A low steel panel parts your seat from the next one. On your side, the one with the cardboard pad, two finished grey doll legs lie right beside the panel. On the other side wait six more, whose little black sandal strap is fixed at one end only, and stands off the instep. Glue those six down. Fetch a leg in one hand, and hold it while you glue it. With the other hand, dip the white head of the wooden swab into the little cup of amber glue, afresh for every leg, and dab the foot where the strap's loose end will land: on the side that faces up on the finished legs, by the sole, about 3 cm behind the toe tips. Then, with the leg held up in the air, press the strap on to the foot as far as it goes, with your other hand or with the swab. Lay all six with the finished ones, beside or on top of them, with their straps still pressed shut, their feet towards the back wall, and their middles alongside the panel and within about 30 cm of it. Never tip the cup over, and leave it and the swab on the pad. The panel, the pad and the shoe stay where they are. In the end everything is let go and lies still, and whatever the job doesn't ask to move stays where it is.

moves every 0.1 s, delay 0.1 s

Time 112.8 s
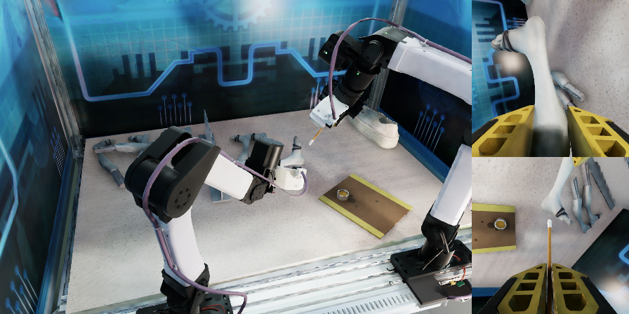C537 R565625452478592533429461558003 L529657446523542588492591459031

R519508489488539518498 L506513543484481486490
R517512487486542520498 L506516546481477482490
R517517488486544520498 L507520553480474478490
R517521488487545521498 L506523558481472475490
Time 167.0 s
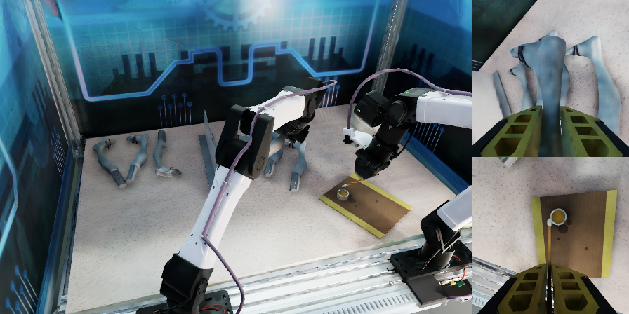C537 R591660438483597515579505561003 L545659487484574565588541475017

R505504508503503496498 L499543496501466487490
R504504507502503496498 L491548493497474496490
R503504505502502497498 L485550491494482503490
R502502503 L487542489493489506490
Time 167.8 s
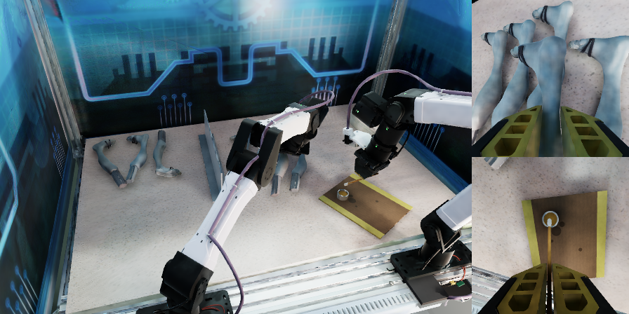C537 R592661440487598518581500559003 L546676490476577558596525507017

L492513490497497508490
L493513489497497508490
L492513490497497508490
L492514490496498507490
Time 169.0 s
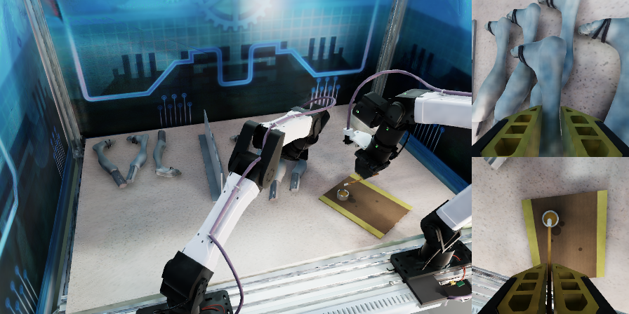C537 R592661440487597518581500559003 L544680487469577556594532509016

hold
L499501501500500500514
L500500501500500500512
L500500501500500500510
L500500501
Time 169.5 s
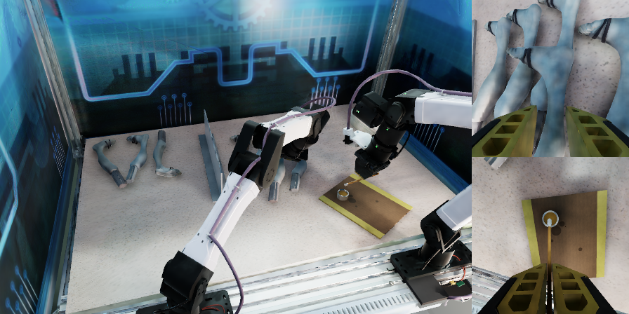C537 R592661440487597518581500559003 L544680487469577556594532509028

L500500501
hold
L506473501504501496500
L512446501509502493500
L511428502511503490500
L510412502513503488500
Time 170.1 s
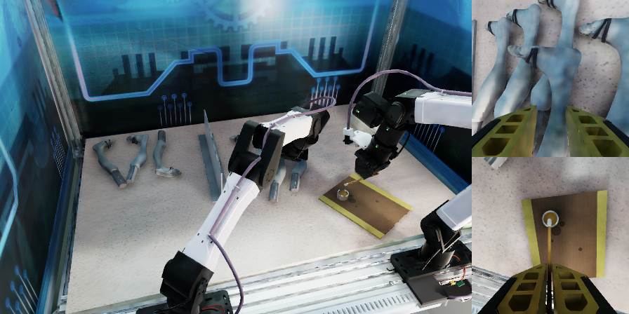C537 R592661440487597518581500559003 L544679487469577556594532509028

L487409508511502488500
L465419512506500490500
L442438514501498492500
L425453516498496494500
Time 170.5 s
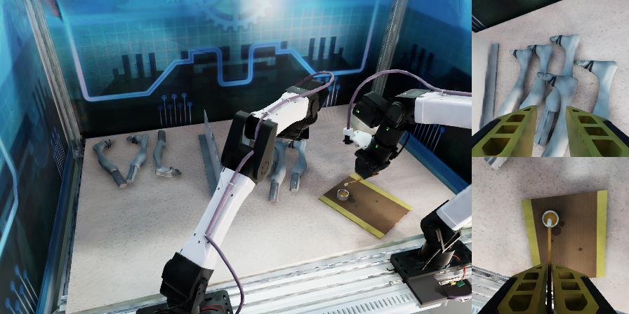C537 R592661440487597518581500559003 L540659490474573563596524512028

L421458513498496494500
L426457507499497493500
L431458503501498493500
L432459503502498492500
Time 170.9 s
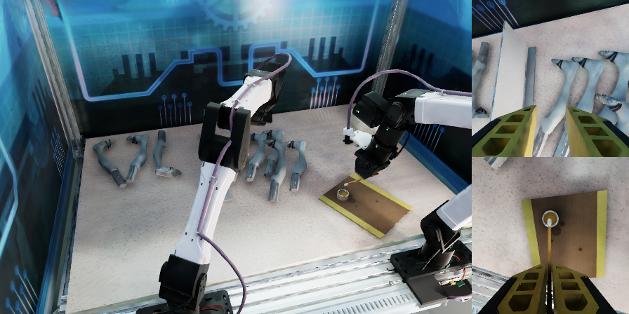C537 R592661440487597518581500559003 L512652496469576556595522523028

L431464503504497492500
L429466504506497492500
L429471501506496493500
L430471503509496493500
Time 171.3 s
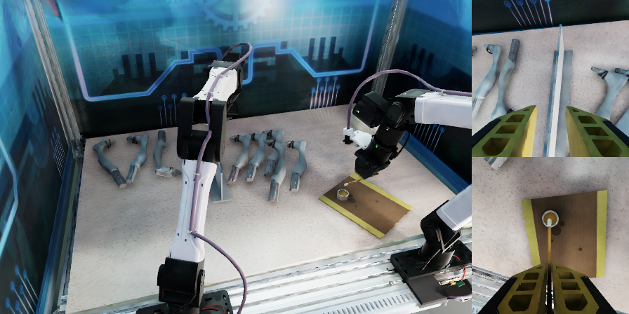C537 R592661440487597518581500559003 L486649496465579550592520533028

L431473503511497493500
L431474503512497494500
L430476504514498494500
L430476506515499495500
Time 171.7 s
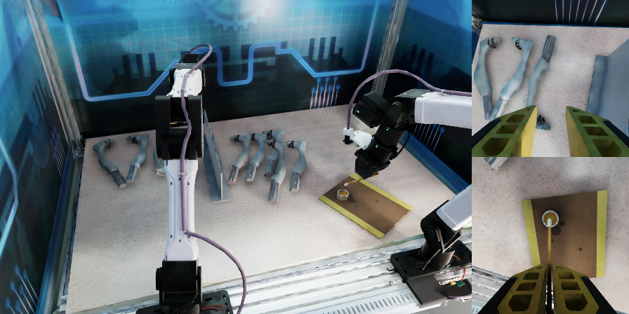C537 R592661440487597518581500559003 L459651494462581545589517543028

L431485506515500496500
L431491508515501497500
L432506507513502497500
L432518506511503497500
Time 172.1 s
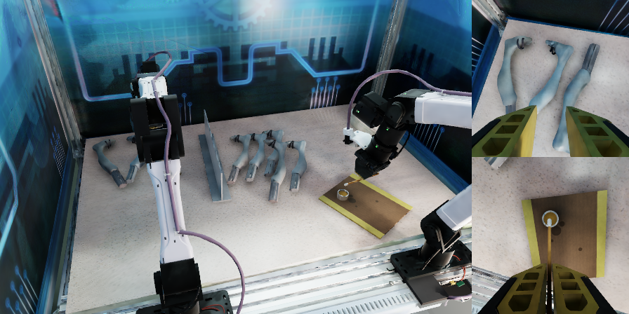C537 R592661440487597518581500559003 L433656491461581544584513552028

L436522505511504498500
L441525502510505499500
L452519501509506500500
L459509504511506501500
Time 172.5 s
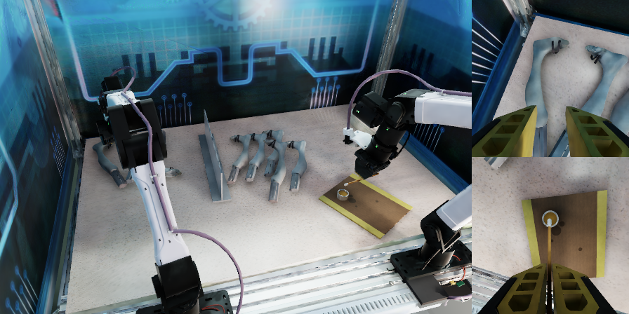C537 R592661440487597518581500559003 L410665486460580544582510557028

L469503509510505501500
L476505510508504501500
L487502512507504500500
L493493515508505501500
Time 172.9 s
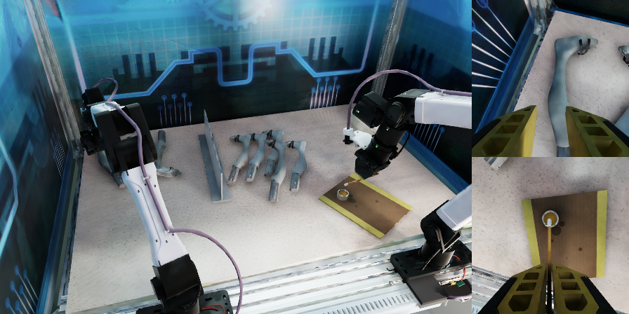C537 R592661440487597518581500559003 L400672483459580543581509558028

L496482517510505502500
L496477518511505502500
L496477517510505502500
L496478517510505502500
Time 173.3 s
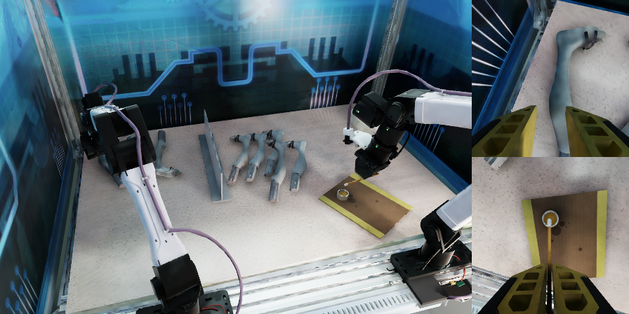C537 R592661440487597518581500559003 L399674483460581543581509558028

L496480515509505502500
L497486510507503501500
L498491505504502501500
L499493502
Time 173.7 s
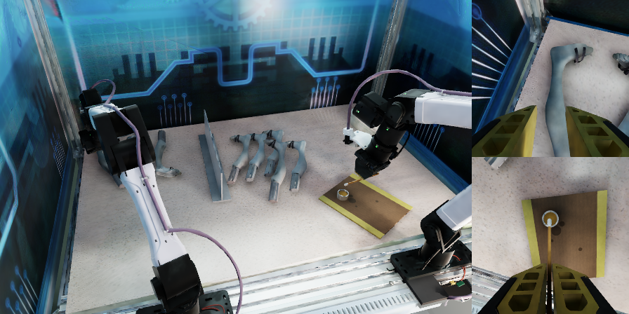C537 R592661440487597518581500559003 L398671486461577550583506556028

L500495501
L500496499
L500496499
L501497499
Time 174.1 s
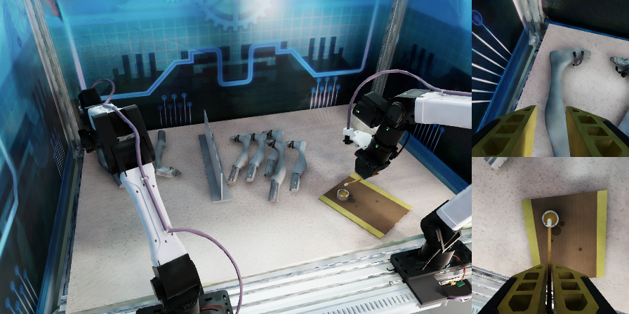C537 R592661440487597518581500559003 L398670487461576551583505555028

L501497499
L500497499
L500497499
L500497499
L500497499
L500497499
L500497499
R498499504499500499498 L499503504500500501532
R496499508 L497508509499500502532
R495502511497500498498 L496518514499500502516
R494504514495500497498 L496530517497501501500
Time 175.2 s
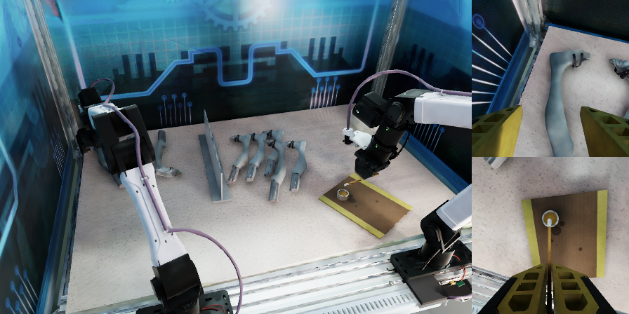C537 R592662440487598517581500559003 L397668488460575553583505555059

R494507513495500496498 L500551510493500499500
R496509510494499496498 L502567502490500497500
R498510507494499496498 L505565497489500496500
R499509506495500496498 L505557497490500497500
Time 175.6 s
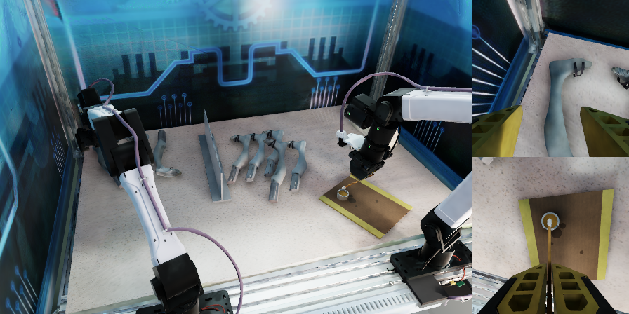C537 R591665442491599512581500559003 L396672491460575553583506555059

R498509503495500496498 L504550496492500497500
R498510501495500497498 L502547495492500496500
R498507502496500497498 L502541495493500497500
R499504502 L503539497494500497500
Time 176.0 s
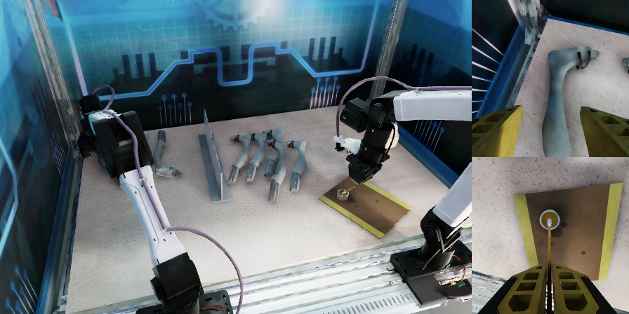C537 R591668442495600507580500559003 L396677490462577551584506555059

R498502503 L504535498494500497500
R499502503 L504534498494500498500
R499502503 L504534498494500498500
R499502503 L505534498494500497500
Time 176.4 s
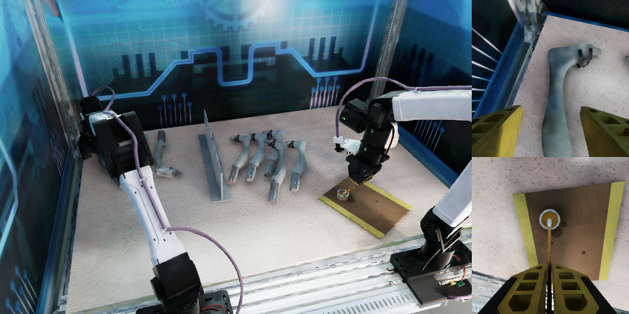C537 R591669442495600506580500559003 L396679490462578550584506555059

R499502502 L503530497495500498500
R499502502 L502520497496500499500
R499502501 L501506498
R500502501
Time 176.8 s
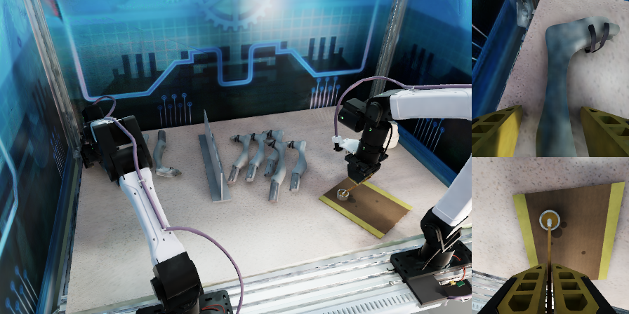C537 R591669442496600505580500559003 L396687489464581547584506554059

R500503501
R500502501
R499502500
R499502500
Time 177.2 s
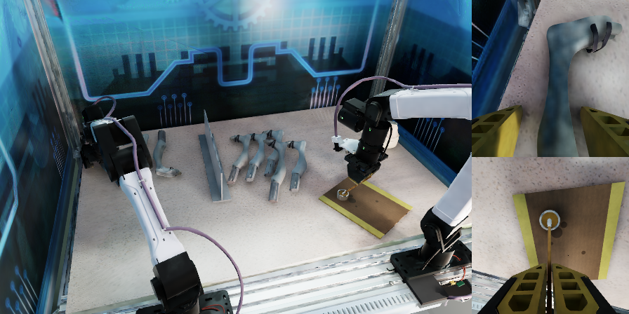C537 R591669442496600505580500559003 L396687489463581546583507555059

R499502500
R500502501
R500502501
R500502500
R499502500
R499502500 L501499500500500500460
R500502500 L501499500500500500460
R500502500 L500499500500500500461
